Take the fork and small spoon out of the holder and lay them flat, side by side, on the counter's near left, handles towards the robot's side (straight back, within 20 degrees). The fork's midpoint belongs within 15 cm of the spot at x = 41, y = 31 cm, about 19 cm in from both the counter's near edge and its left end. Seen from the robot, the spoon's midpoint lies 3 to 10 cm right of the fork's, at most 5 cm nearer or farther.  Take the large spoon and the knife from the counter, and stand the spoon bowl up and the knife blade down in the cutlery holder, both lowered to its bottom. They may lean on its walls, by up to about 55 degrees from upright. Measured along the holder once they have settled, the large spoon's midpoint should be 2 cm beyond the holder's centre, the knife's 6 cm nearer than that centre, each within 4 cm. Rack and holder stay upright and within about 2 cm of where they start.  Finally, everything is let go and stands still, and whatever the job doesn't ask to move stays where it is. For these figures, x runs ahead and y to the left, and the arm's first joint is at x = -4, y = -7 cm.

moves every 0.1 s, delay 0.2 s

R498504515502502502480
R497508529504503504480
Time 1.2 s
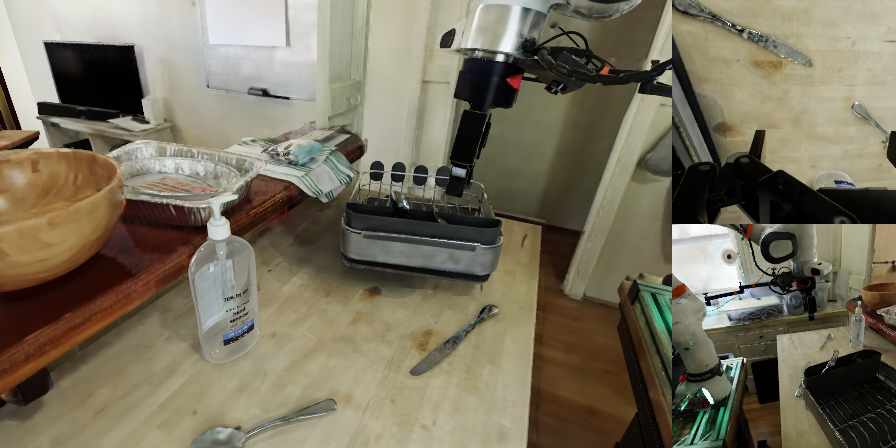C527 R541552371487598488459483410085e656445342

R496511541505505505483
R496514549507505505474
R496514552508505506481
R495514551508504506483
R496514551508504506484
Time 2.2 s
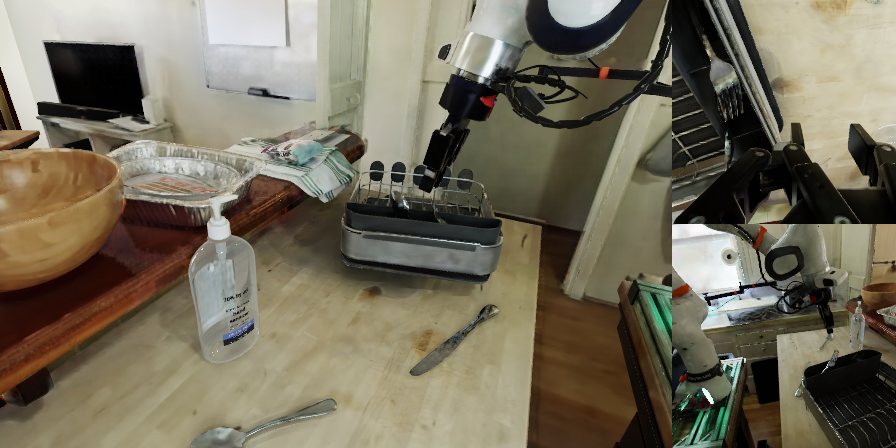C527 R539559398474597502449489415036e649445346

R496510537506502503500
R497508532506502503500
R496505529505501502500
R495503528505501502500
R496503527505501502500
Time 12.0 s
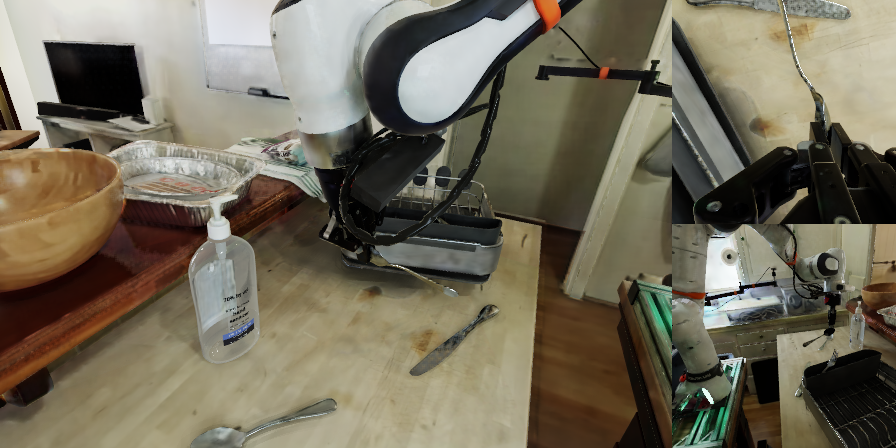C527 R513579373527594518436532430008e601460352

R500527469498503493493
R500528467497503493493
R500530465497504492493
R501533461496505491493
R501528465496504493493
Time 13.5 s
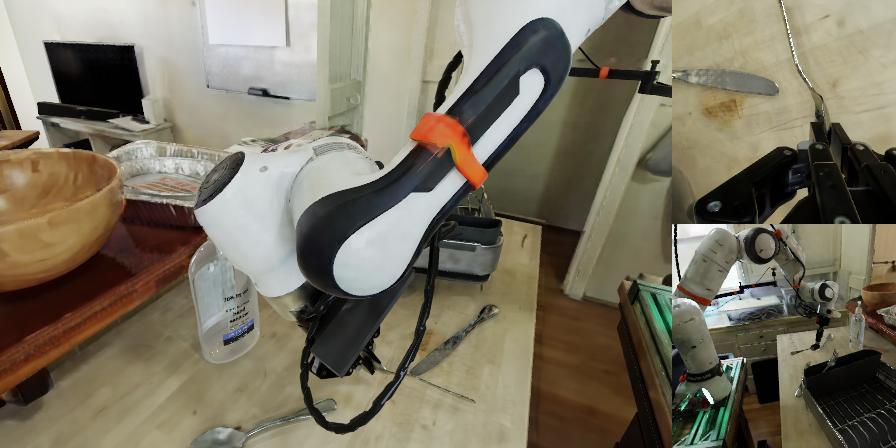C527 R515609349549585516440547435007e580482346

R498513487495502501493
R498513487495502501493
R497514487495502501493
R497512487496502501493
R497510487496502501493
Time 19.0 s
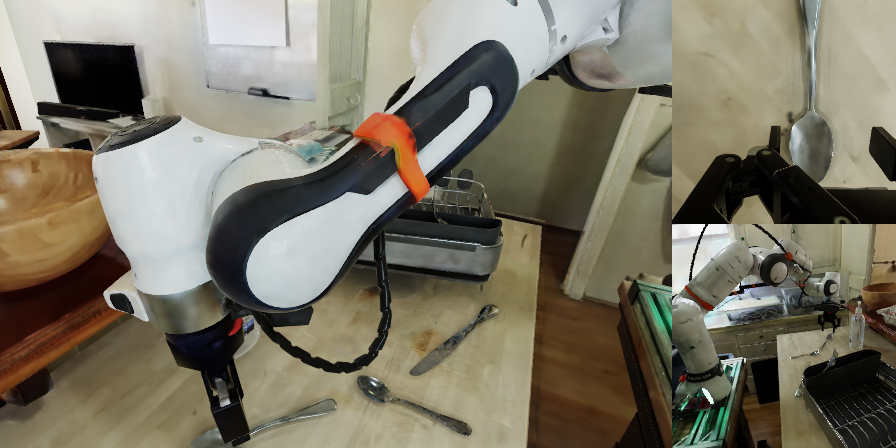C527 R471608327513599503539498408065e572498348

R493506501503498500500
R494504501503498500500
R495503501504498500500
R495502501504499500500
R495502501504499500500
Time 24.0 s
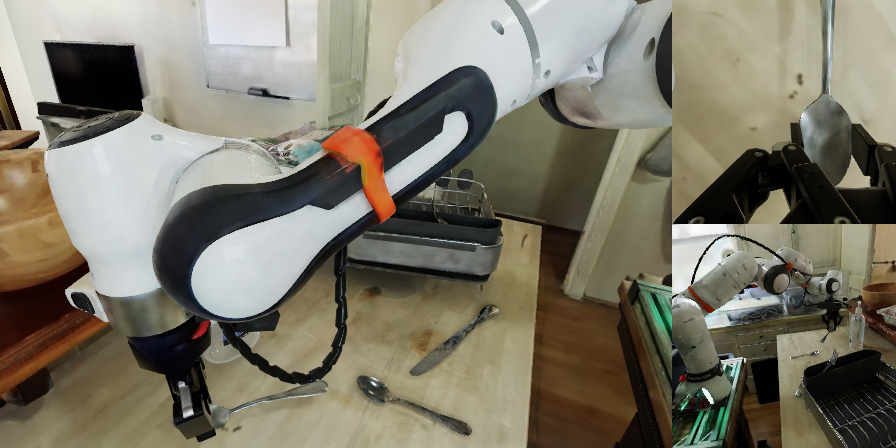C527 R462604326510599505538500407036e569506344

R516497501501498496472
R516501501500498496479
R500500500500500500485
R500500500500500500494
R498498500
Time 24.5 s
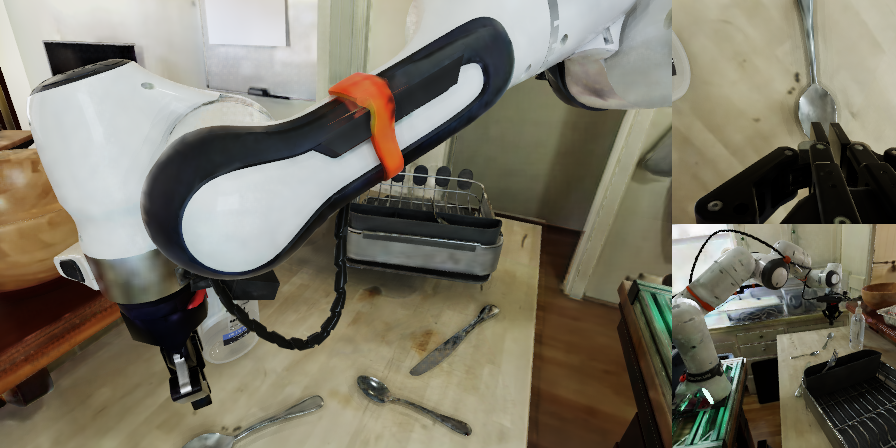C527 R463597326511599505538501408006e571502343

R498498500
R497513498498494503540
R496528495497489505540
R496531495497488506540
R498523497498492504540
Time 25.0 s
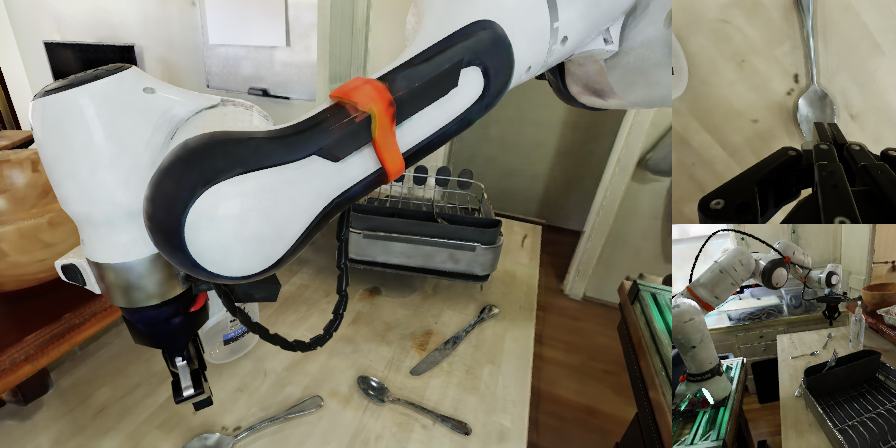C527 R463599325510599505541500409007e571502344

R498512499499495503540
R496502501500497503534
R495498501500498503525
R495512500500497503516
R496526500500496503507
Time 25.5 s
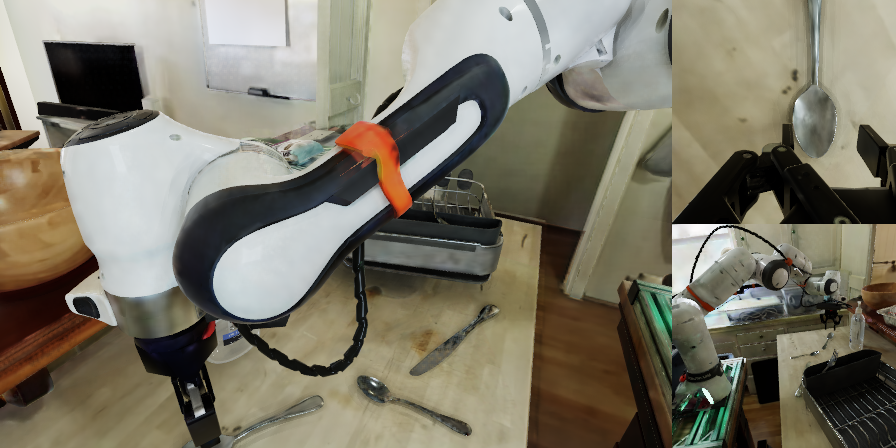C527 R463606324507600503547499412053e570503344

R497534500500497502500
R497537501
R496529501
R494520502
R492510503
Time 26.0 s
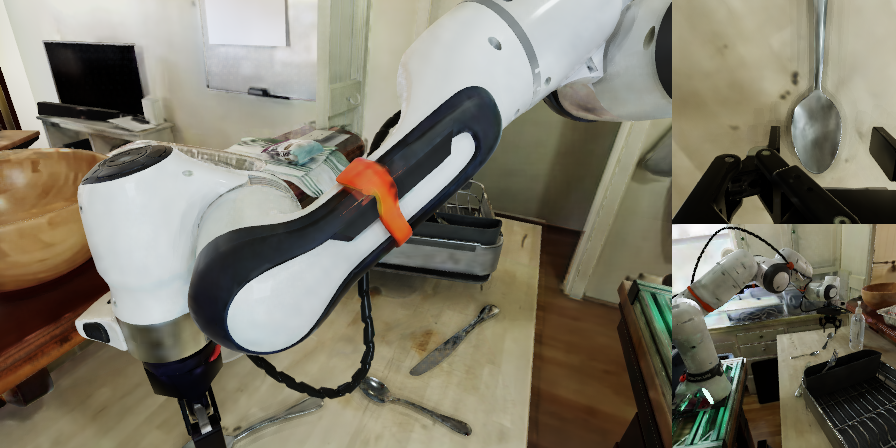C527 R464615323506600502550499413065e570505345

R491504503
R491502503
R491502503
R491502503
R492502502
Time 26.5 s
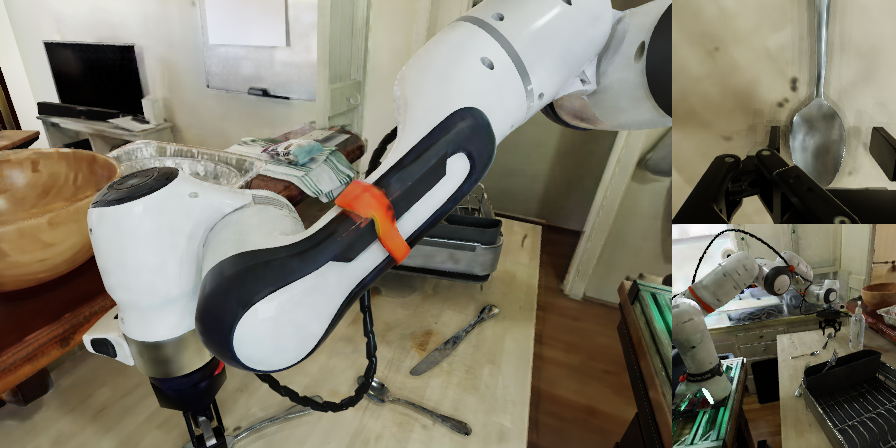C527 R464618323506600502550498413065e569507345

R495502501500500502460
R497502500500500501460
R499501499500500500460
R500500500500500500460
R500499499500500500460
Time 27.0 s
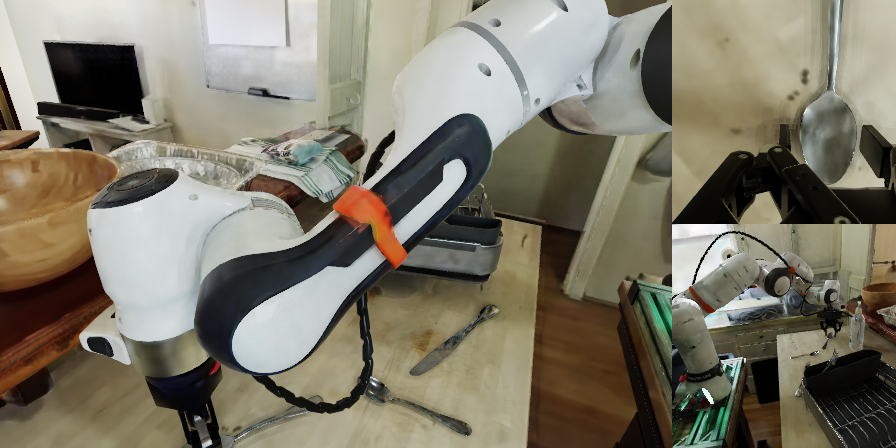C527 R462619324504600502550500413048e569509345

R501499499500500500463
R501499499500500500463
R501499499500500500463
hold
hold
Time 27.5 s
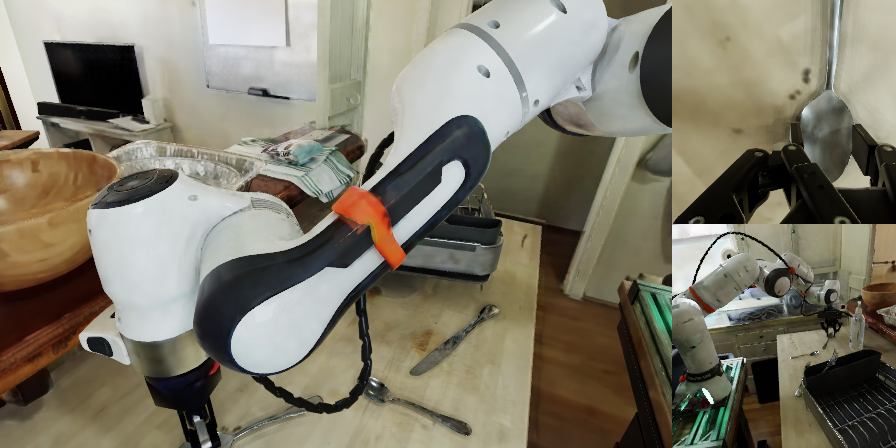C527 R462619324504600502550500413037e569508345

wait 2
R501477499
R501455500
R502435501
R506422502
R511440502500500497490
R515464502499500496490
R516487502499500495490
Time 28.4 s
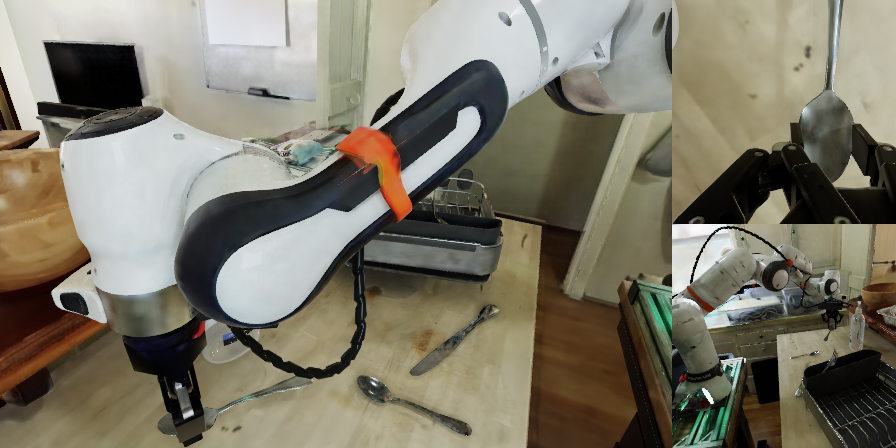C527 R458606324501600503550502414037e570503345

R516500502499500495490
R514503502498500496490
R512501502498501496490
R510498502498501497490
R507496502
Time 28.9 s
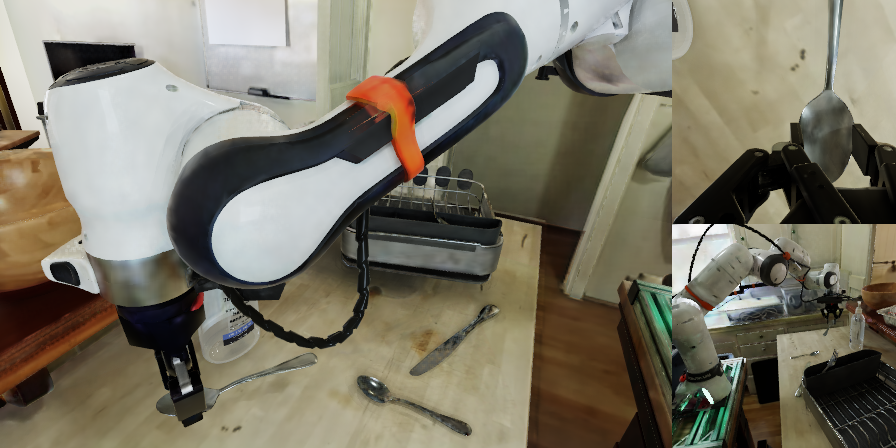C527 R460597323502600504551502414037e572498345

R504495500
R503496499
R501498498
hold
hold
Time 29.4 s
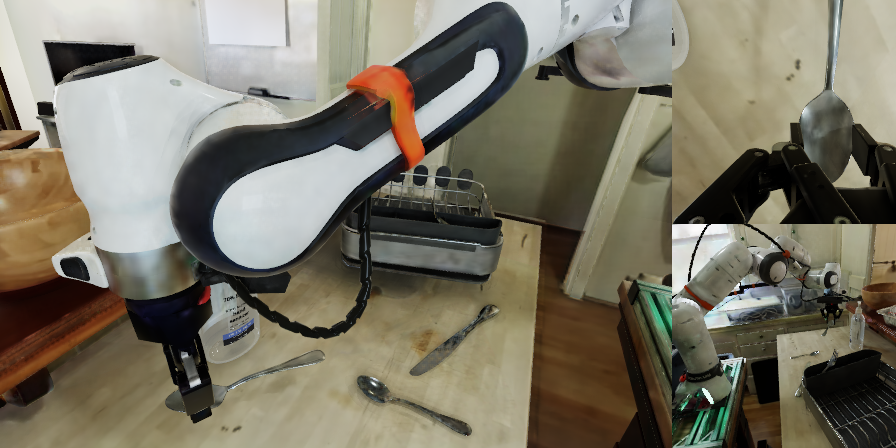C527 R462597324504600502550500414037e573497345

hold
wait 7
R509483510499505502490
R519465521498511504490
R529449530496515507490
R538437535496517508490
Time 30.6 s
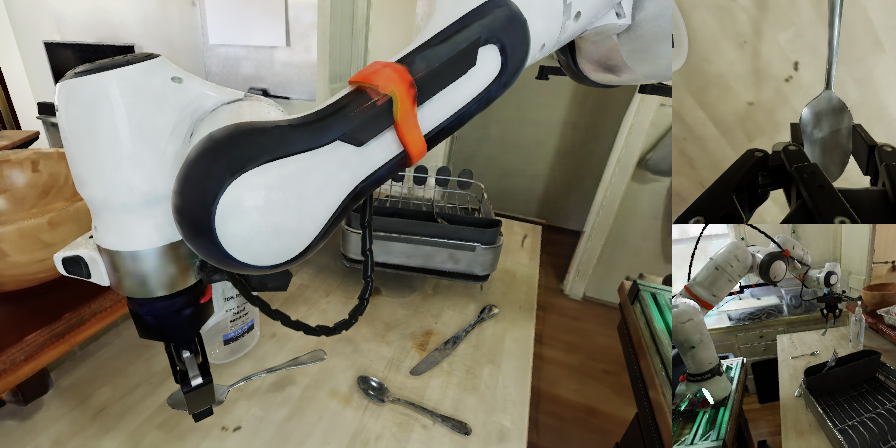C527 R463596325504600502549499413037e574494346

R545436539496517508490
R549440541497517509490
R548450545497516510490
R547457549497514511490
R541468549497512512490
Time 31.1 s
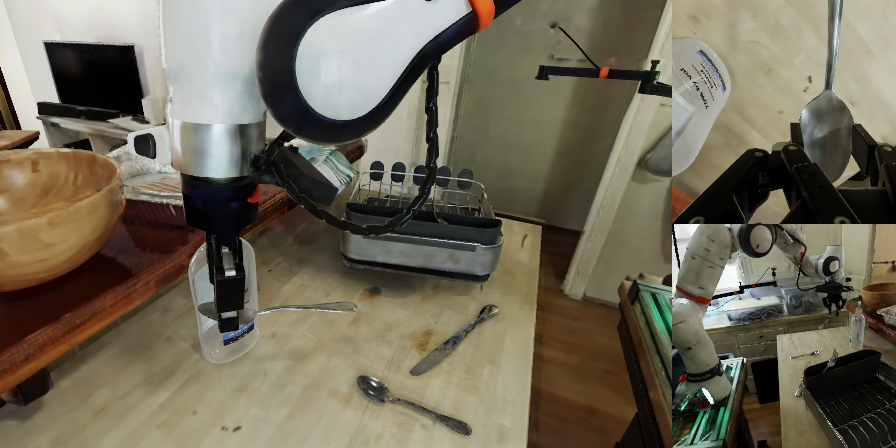C527 R471574338495600495531497405037e588473354

R536475547497509512490
R531479543498506512490
R522486528499503509490
R519486528499502509490
R517484529499503510490
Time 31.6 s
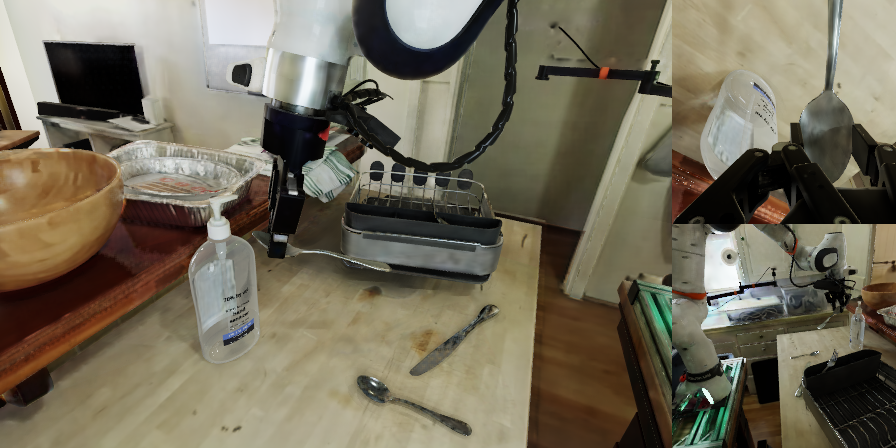C527 R482564356481598492517496402037e606458357

R517482536498503512490
R514485530499502510490
R515484532500502510490
R515482533500503510490
R516480537499503511490
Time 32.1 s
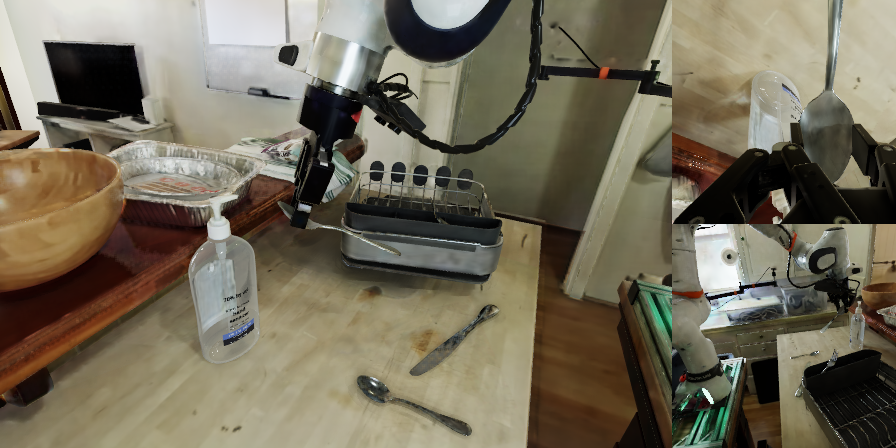C527 R487560368472595490513494401037e614453357

R513483530500503509490
R514483532500503510490
R514482534500503511490
R515481539500503512490
R513484532501503509490
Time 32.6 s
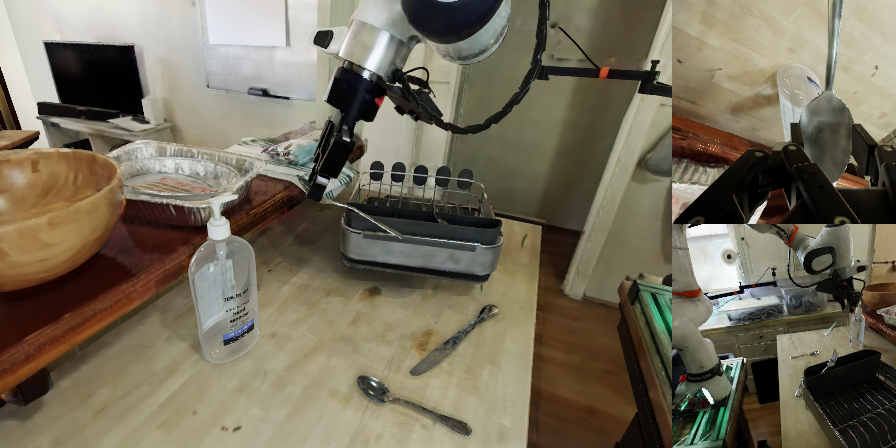C527 R492555380462592488510492401037e621450356

R514483534501503509490
R513482536501503510490
R515480542500504511490
R513484534501503508490
R514483536501504508490
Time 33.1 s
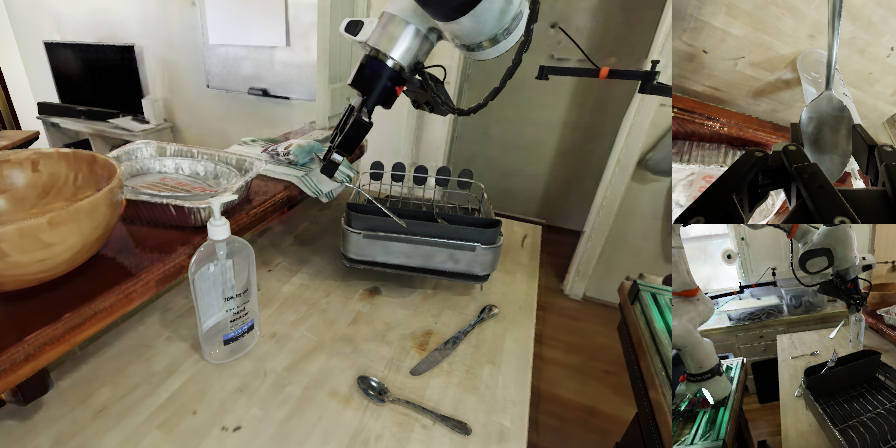C527 R497550392451586487506489401037e626449355

R514482536501504509490
R515480540500504510490
R513484533501503508490
R514484534500503508490
R515483534499502509490
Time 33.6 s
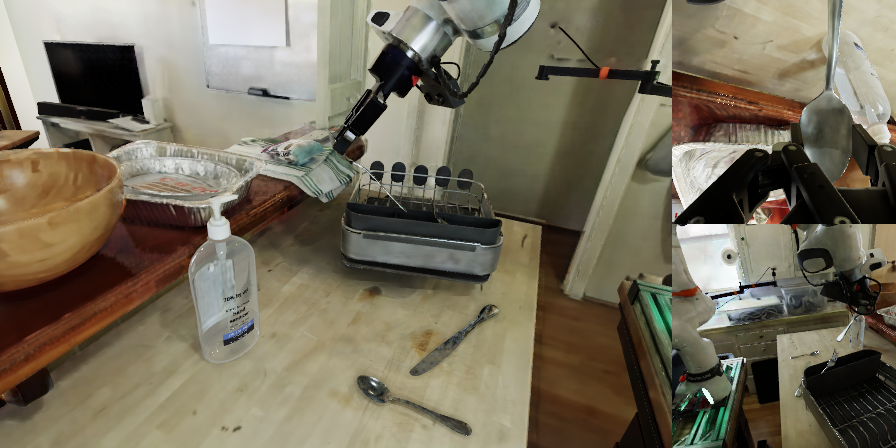C527 R501545406441580489502488401037e629448355

R517481538499502510490
R521488539499503509490
R523496537499503509490
R524513523499501506490
R524527511500500504490
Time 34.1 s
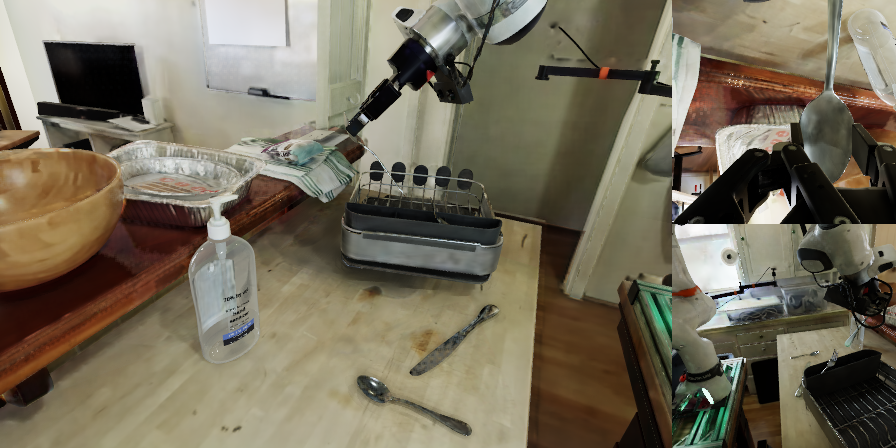C527 R507542420433573491498486401037e631447356

R520529502
R518533499
R518536499
R516533502
R518537504
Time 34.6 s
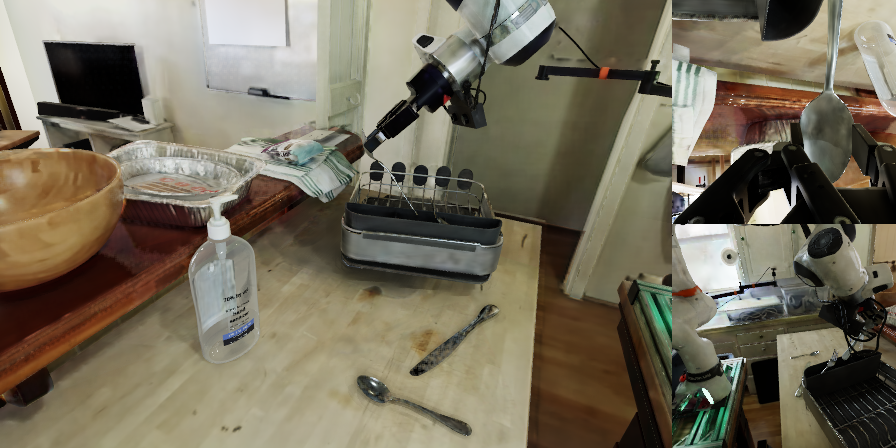C527 R515550422429570490498484401037e632447357

R518536505503501500490
R517535506503501500490
R513525506503501499490
R511522505
R509518505
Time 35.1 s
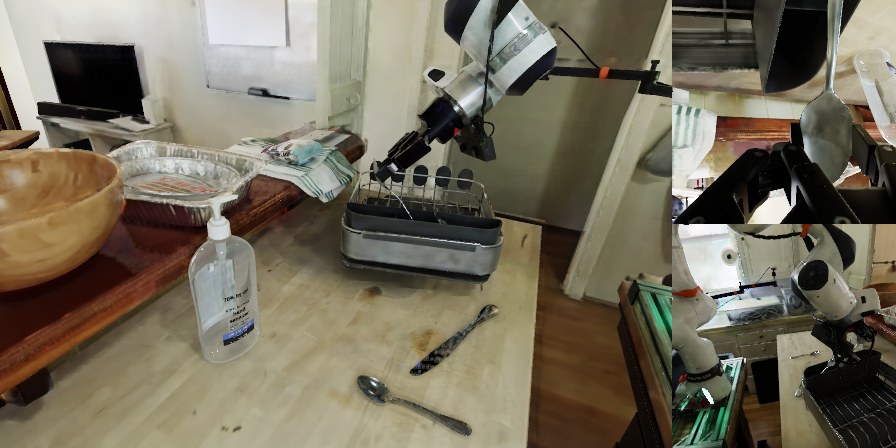C527 R521564420429569489498483401037e630448360

R509517505
R508516505
R508515505
R507513505
R507512505
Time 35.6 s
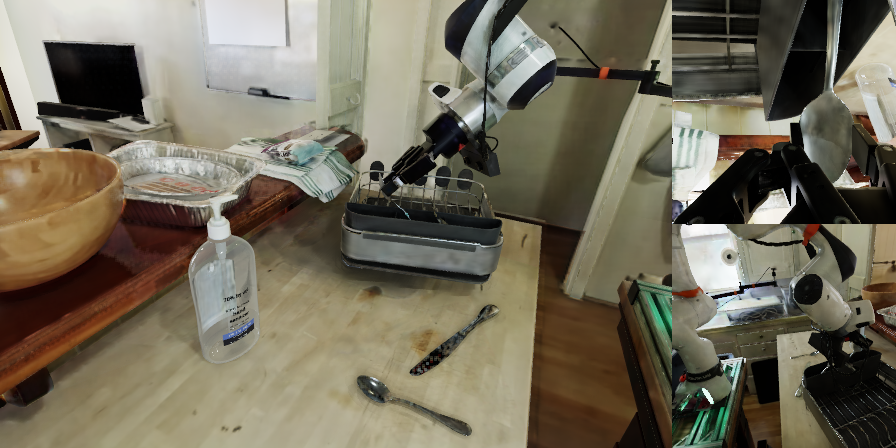C527 R524570420429570490498484401037e628449362

R506512505
R506512505
R505510505
R504507505
R503504505
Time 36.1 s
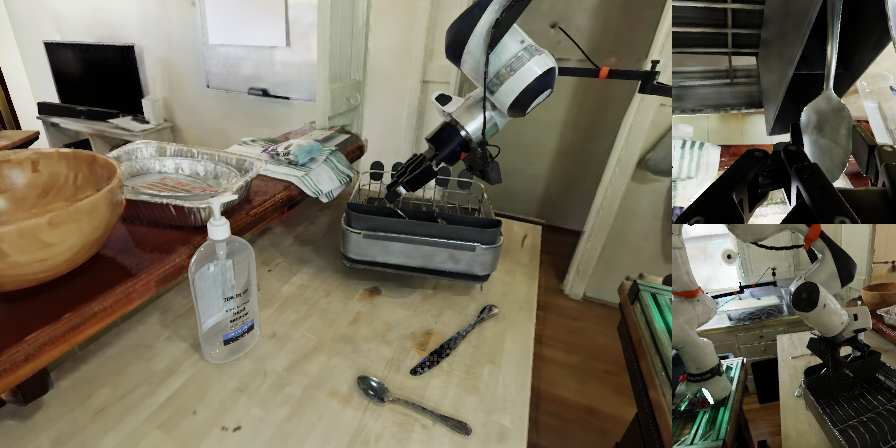C527 R526574420429570490498484401037e627450363

R503503505
R503502505
R503502505502500500519
R502502505502500500519
R502502505502500500519
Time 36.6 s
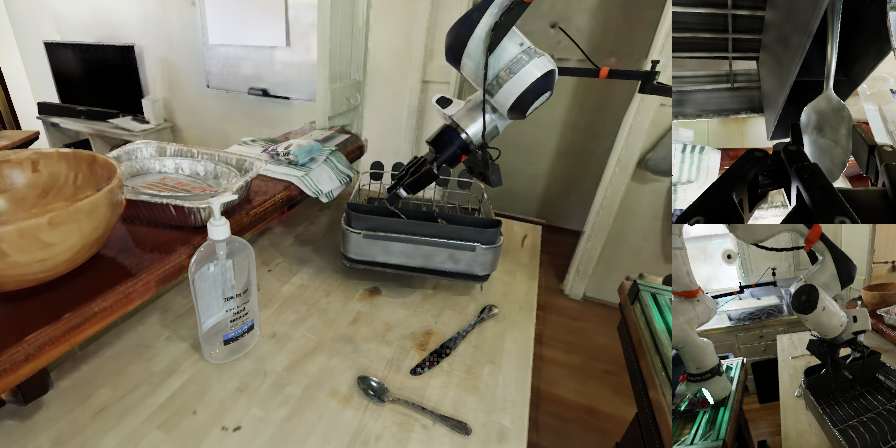C527 R526575420429570490498484401037e627450364

R502502504501501499512
R501501502
hold
hold
hold
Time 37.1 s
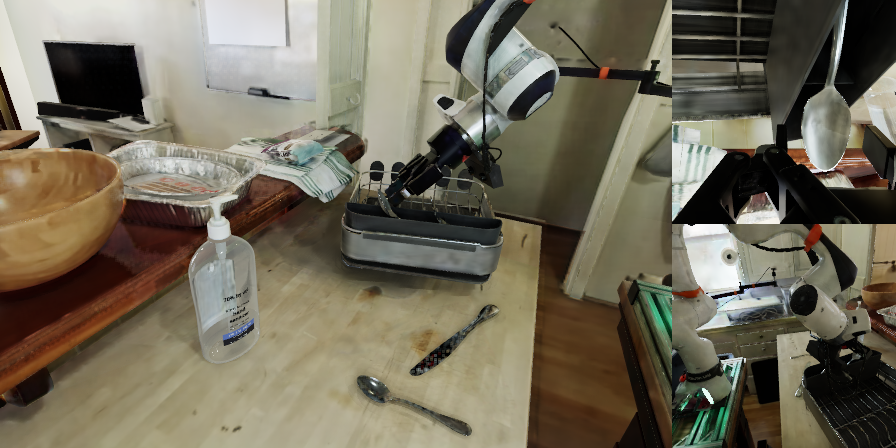C527 R527575421429570492498486401056e627450364

hold
hold
hold
hold
hold
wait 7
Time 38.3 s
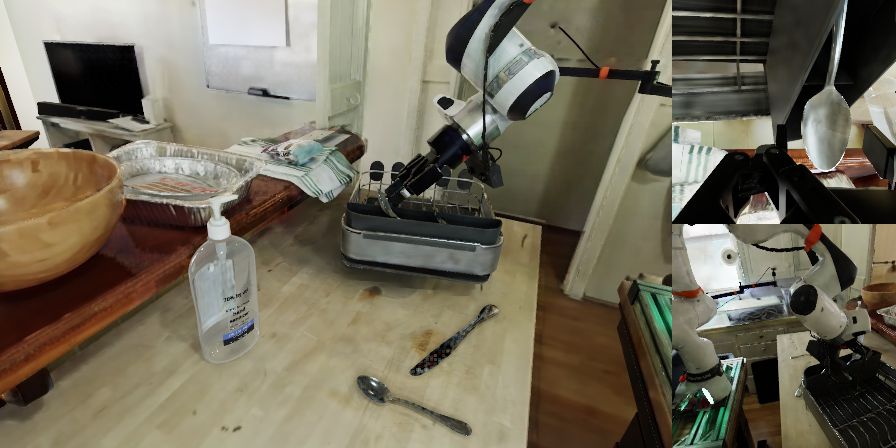C527 R527575421429570492497485401056e627450364

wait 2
R505484501
R511468502
R525459498502499496500
R538455494503499493500
R551465486504500489500
R555476482504500487500
R554486481504500486500
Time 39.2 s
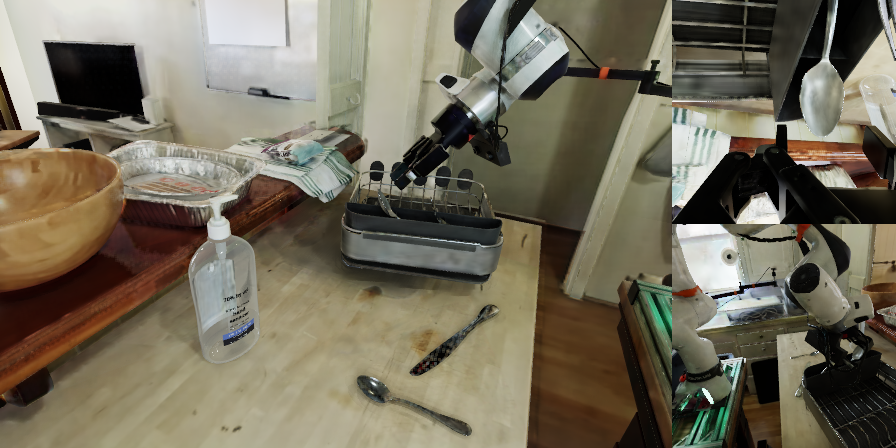C527 R530566422433574492498488401056e633448358

R541493485502500490500
R536500487503501490500
R532505489503501488500
R530508489503501487500
R525507491502501489500
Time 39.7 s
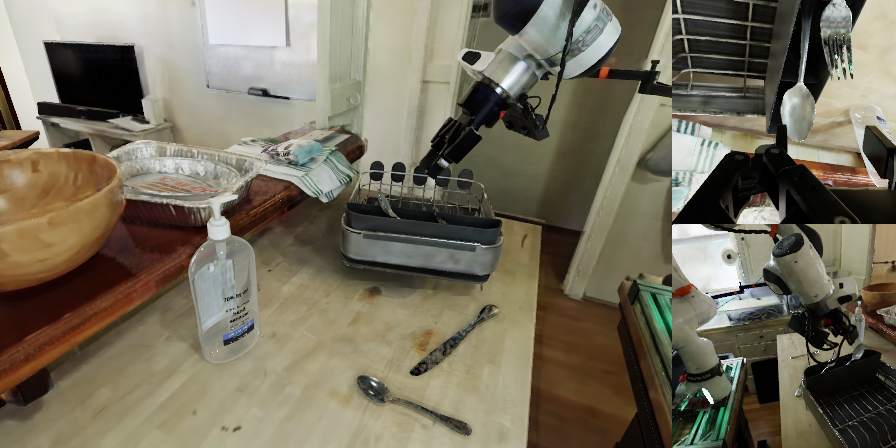C527 R543560417445583496497493400056e643445346

R522507492502501491500
R521508494502501491500
R521509495502501491500
R520509495502501491500
R520509495502501491500
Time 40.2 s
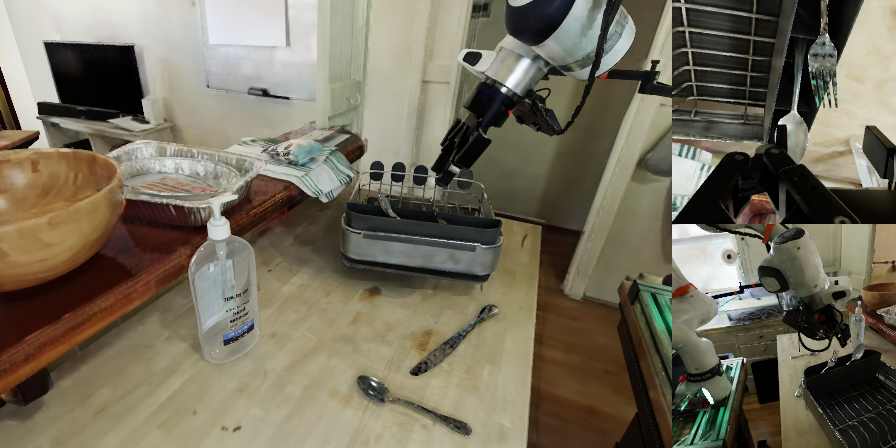C527 R548562415456590499495497400056e645445342

R519508496502501492500
R517506497501500494500
R515505498500500496500
R514504498
R513504498
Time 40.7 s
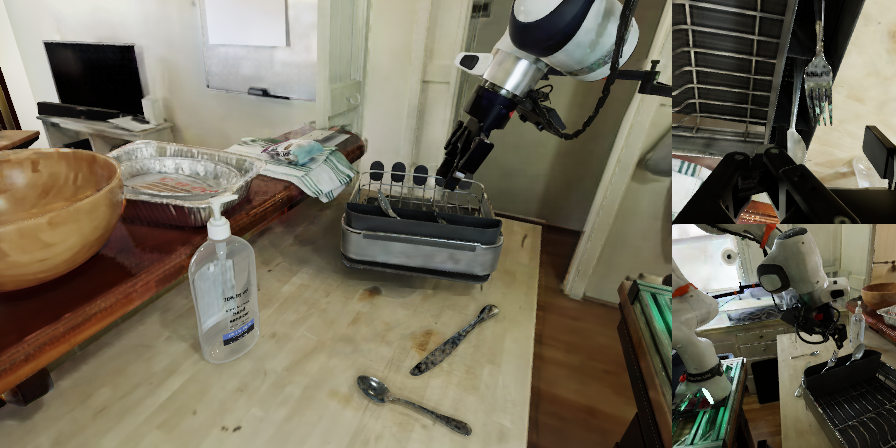C527 R550563414463593502495500400056e645445340

R513504498
R512504498
R511503498
R507501497
R504500497
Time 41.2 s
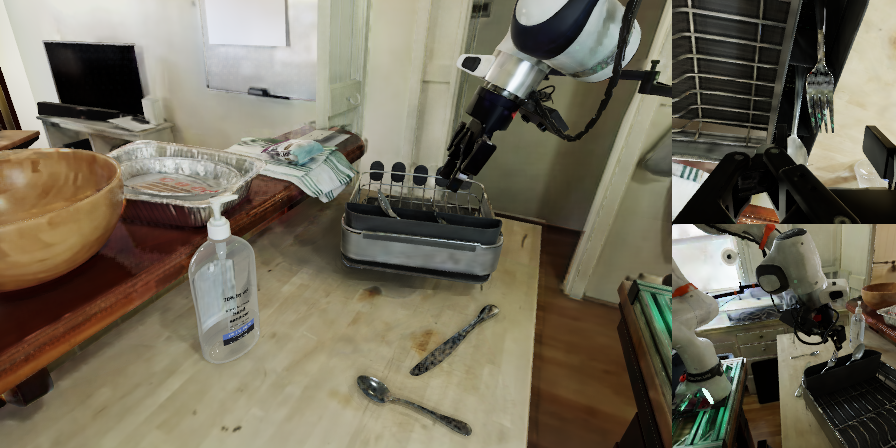C527 R552564414465593502495500400056e645445339

R501499498
hold
hold
hold
hold
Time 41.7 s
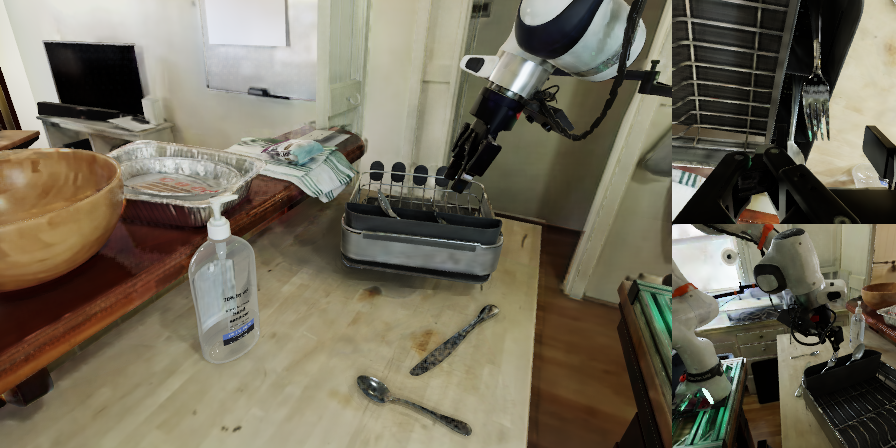C527 R554564413465594502495500400056e646445338

R493514500500499500500
R487528500500497500500
R486531500500497500500
R483535502
R481534503
R480527503501499503500
R481521504501499503500
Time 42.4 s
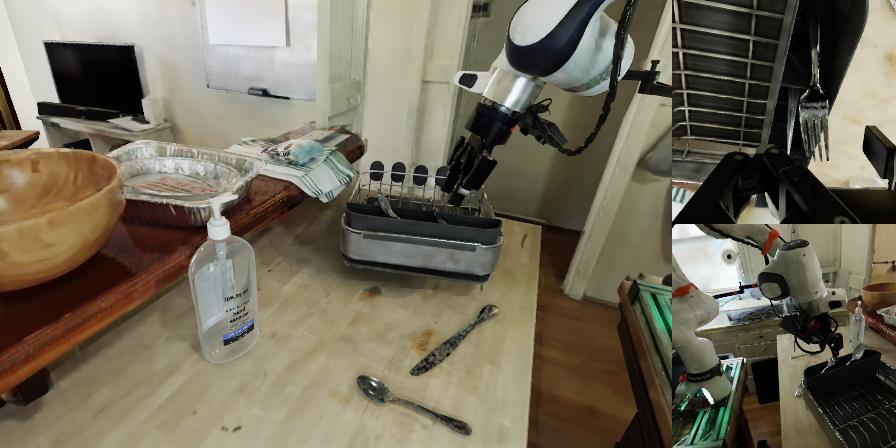C527 R553571412468595500497499400056e642445343

R484513504501499503500
R486508504
R488505504501499503500
R489503504502499503500
R490503503
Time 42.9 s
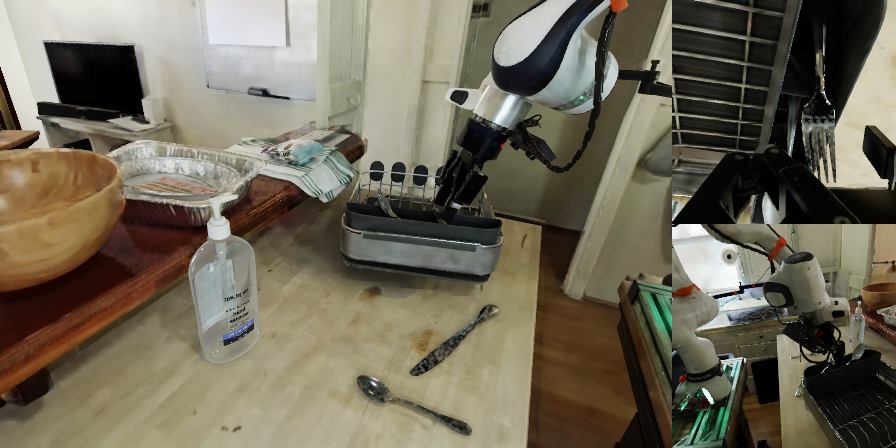C527 R551577412468595499497499400056e638445348

R490503503
R492504502501500502460
R495504503500500501460
R498502503500500500460
R499501503500500500460
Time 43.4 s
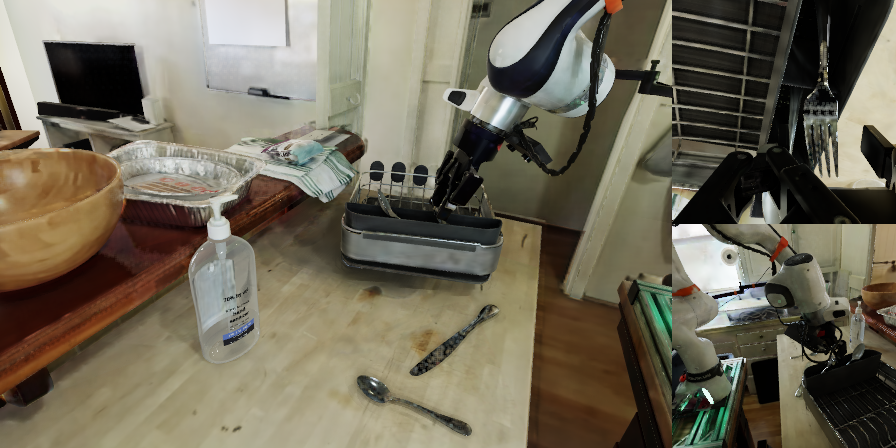C527 R548577412465594501498500400049e637446350

R500499502500500500467
R501499500500500500475
R501499499500500500475
R501499499500500500475
hold
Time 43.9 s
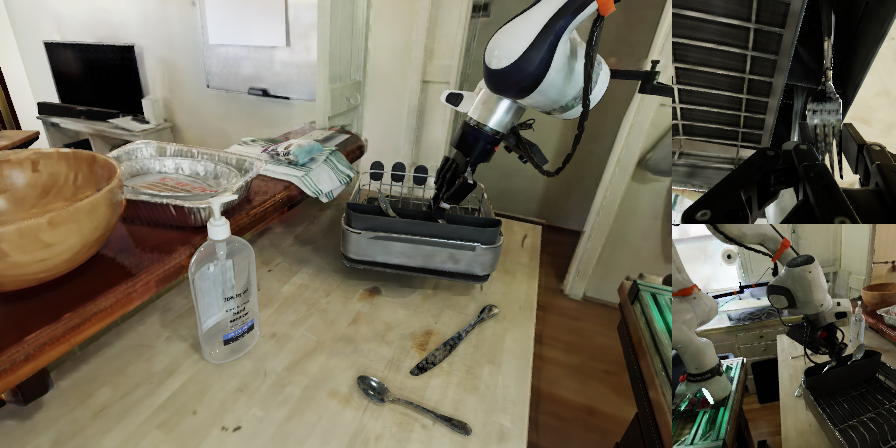C527 R548578413465594501498500400025e636446350

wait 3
R496484500
R491468501
R489451500
R491440499
R497433497
R503431497
R507431497499502497490
R508432498499502497490
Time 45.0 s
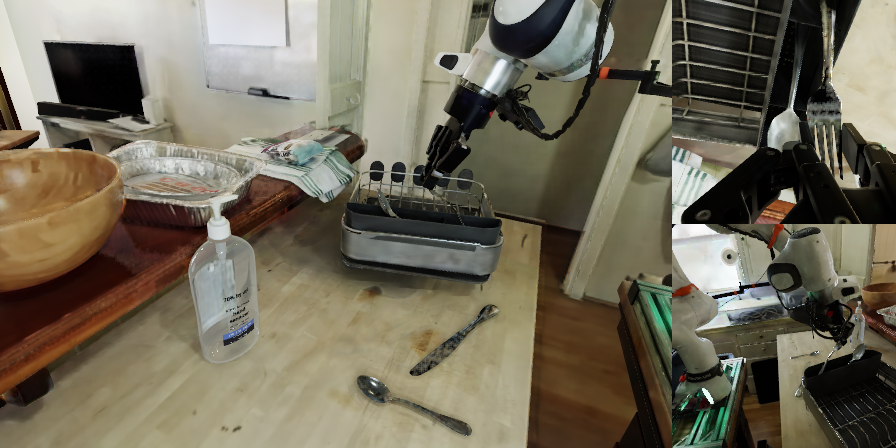C527 R542561414463593501500501400025e641445344

R509453500499502496490
R510474501500502496490
R510492502500502496490
R510501502499502496490
R510503503499502496490
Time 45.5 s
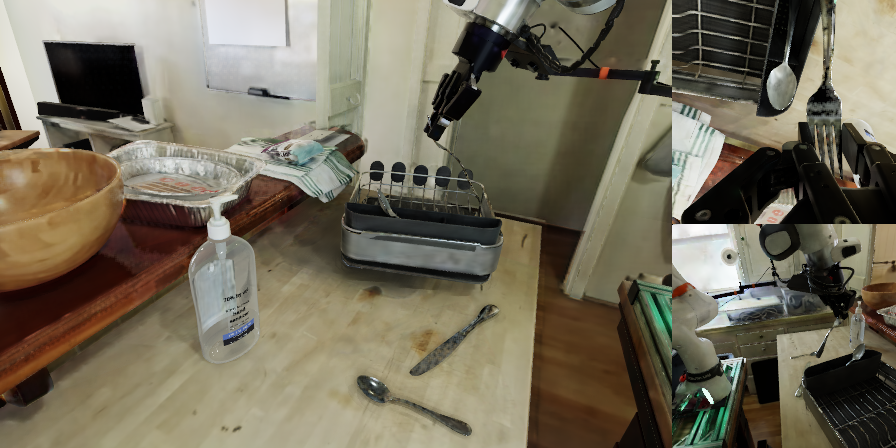C527 R541541412462592501500501400025e649445335

R510503503499502496490
R507502503499502497490
R504500501
hold
R499498499
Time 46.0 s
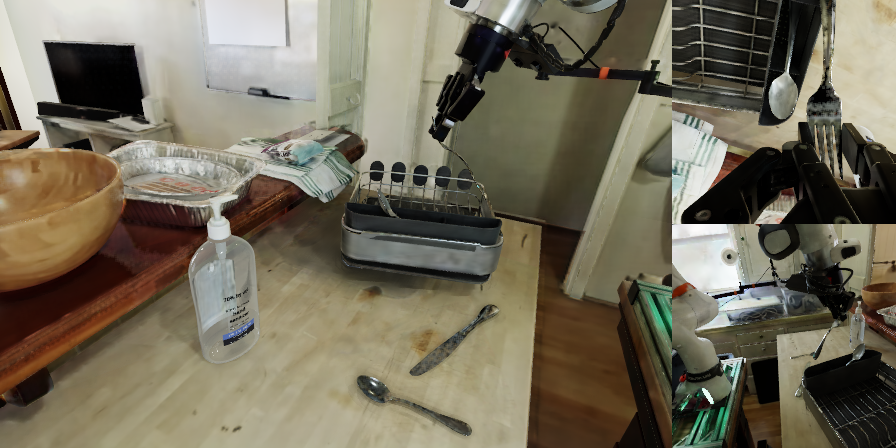C527 R543542413465594500498500400025e649445334

R498498499
R499498499
hold
hold
hold
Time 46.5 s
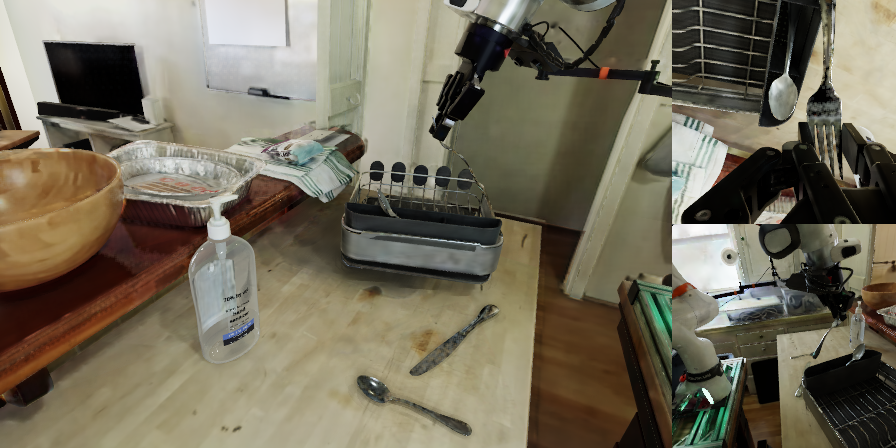C527 R543541413465594500498499400025e649445334

hold
R495509489500501496490
R490519478499503493490
R486527469499504490490
R483532465498505489490
R483535466498505489490
R482535468498506489490
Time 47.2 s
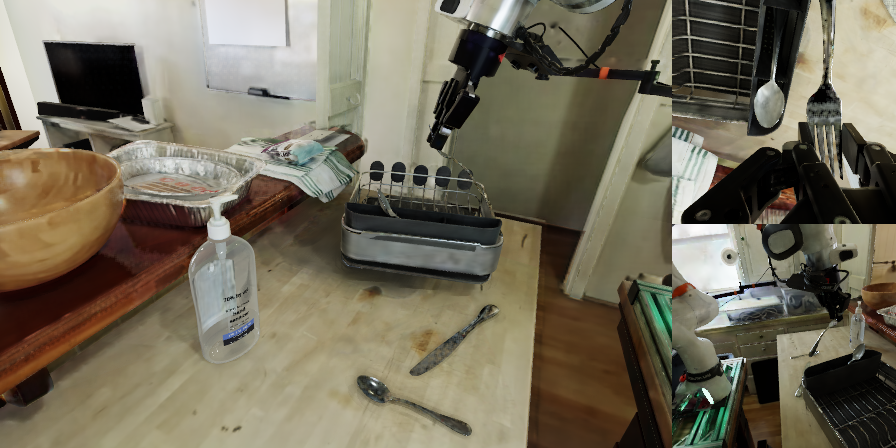C527 R541545406472596501495499400025e647445334

R481534470498506489490
R478533470497506490490
R477533469497505490490
R477533468496505490490
R477533467496505490490
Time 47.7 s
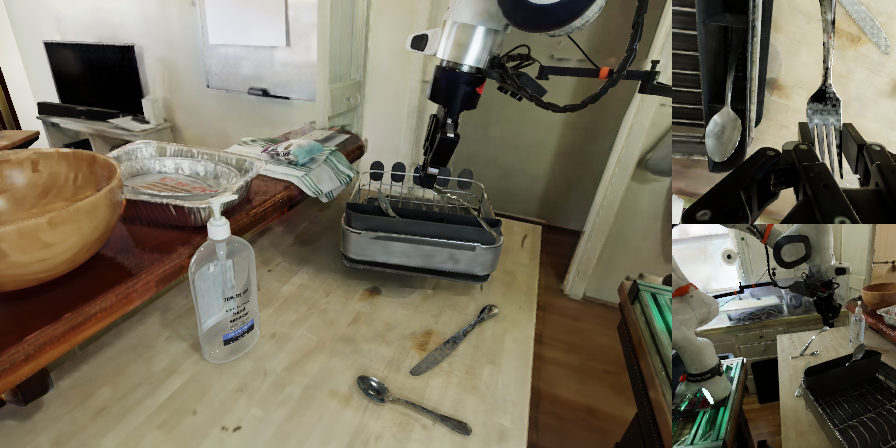C527 R536557393487599501488500401025e640445338

R476533466496505490490
R476533465495505490490
R475534463495505490490
R475534461494505490490
R475535459494505491490
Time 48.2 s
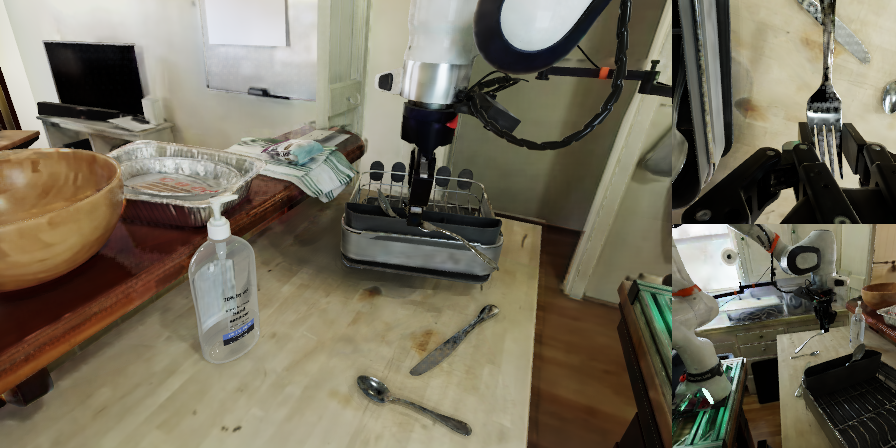C527 R530567381501600500481500402025e631447348

R475536457494506491490
R476536457494506491490
R477537456494505490490
R477537456494505490490
R477538456494505490490
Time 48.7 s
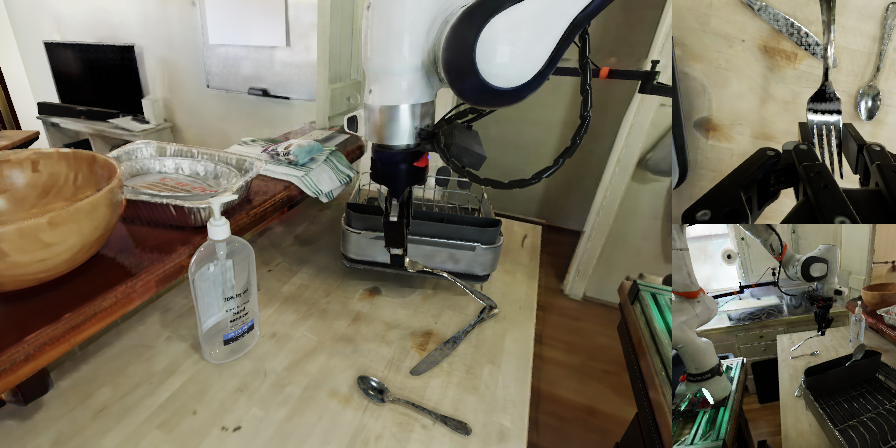C527 R524578368511599496473499404025e619452359

R478539457495505491490
R478539458495505491490
R479540458495505490490
R480540458496505490490
R480541457496505490490
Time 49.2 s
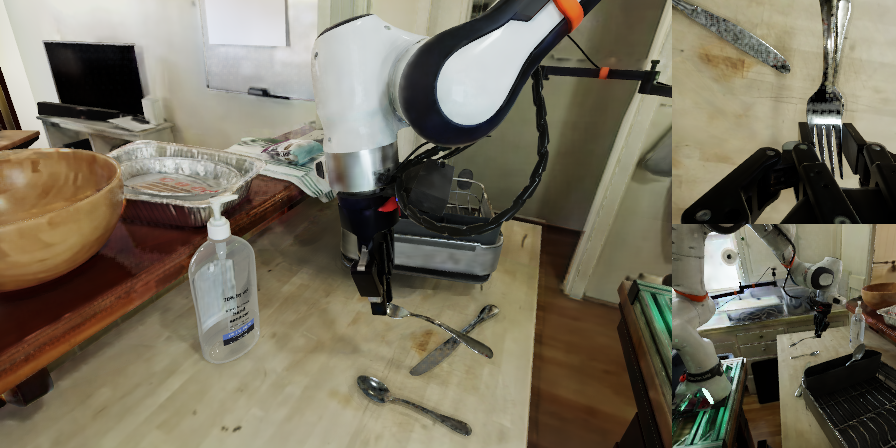C527 R517588354521597489466496406025e606461367

R480541457496505490490
R481543458496505490490
R483544462497504491490
R485542466497503492490
R490535473498502493490
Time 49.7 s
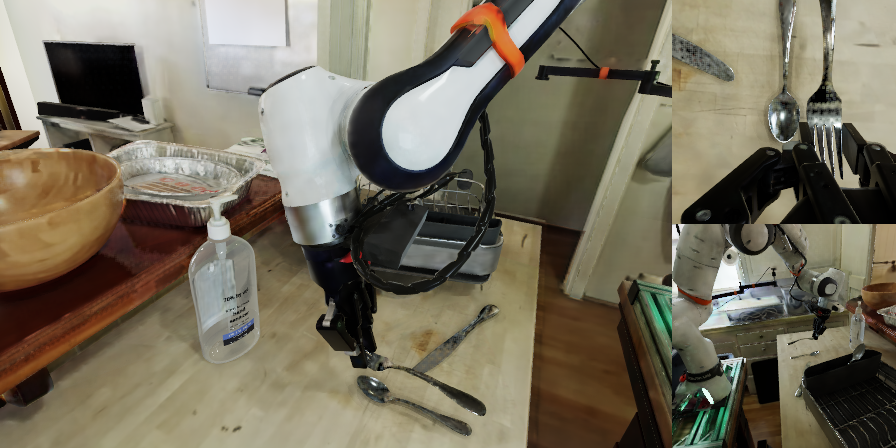C527 R510598341529594482458496409025e593472369

R494533481499501495490
R497531488500500496490
R499530491500499497490
R500528492
R501526492
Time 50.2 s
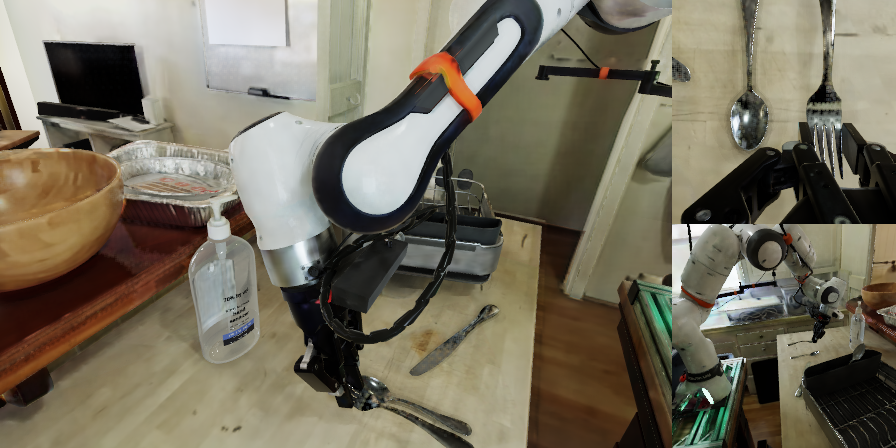C527 R507607335533592478455495411025e585481369

R501524491
R501524491
R501524491
R501524491
R500522491
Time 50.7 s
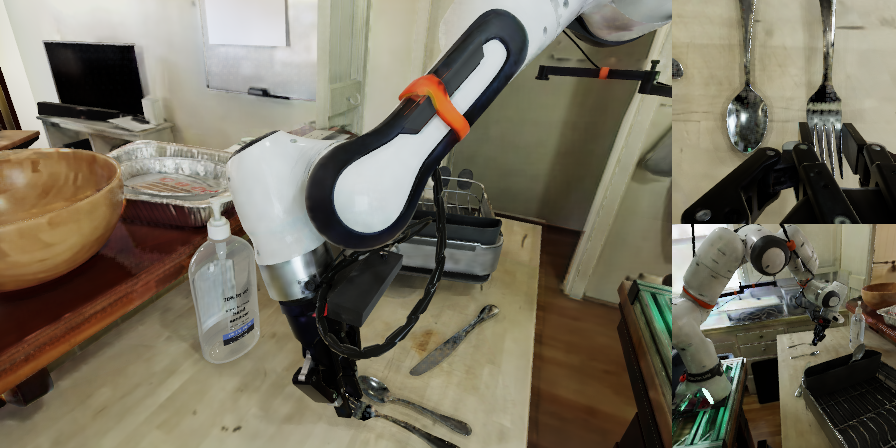C527 R507611335535591478455495411025e583485369

R500519491
R500517492
R500516492
R500515492501499500520
R500515492501499500520
